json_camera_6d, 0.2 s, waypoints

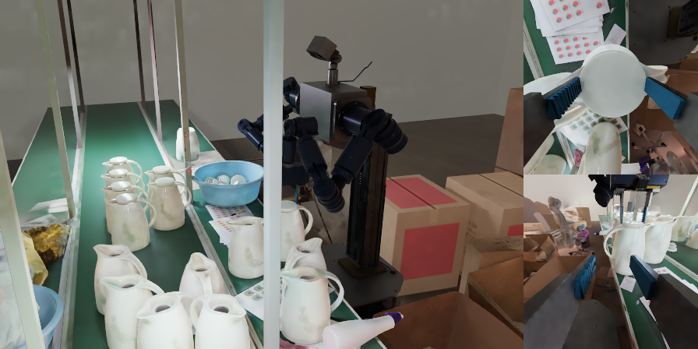R 128 36 2015, 17 53 -83, -98 7 -16, 42. L 94 107 1772, -2 89 45, 97 -9 22, 76. Camera 926, 0 -94 -34
{"right": {"position": [0.128, 0.036, 2.015], "rotation": [0.026, -0.848, -0.530, -0.985, 0.069, -0.158], "gripper": 0.042}, "left": {"position": [0.094, 0.107, 1.772], "rotation": [-0.241, -0.437, 0.867, 0.970, -0.094, 0.223], "gripper": 0.076}}

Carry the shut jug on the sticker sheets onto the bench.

{"right": {"position": [0.128, 0.036, 2.015], "rotation": [0.029, -0.848, -0.529, -0.985, 0.066, -0.160], "gripper": 0.042}, "left": {"position": [0.093, 0.108, 1.773], "rotation": [-0.241, -0.435, 0.868, 0.970, -0.090, 0.225], "gripper": 0.041}}
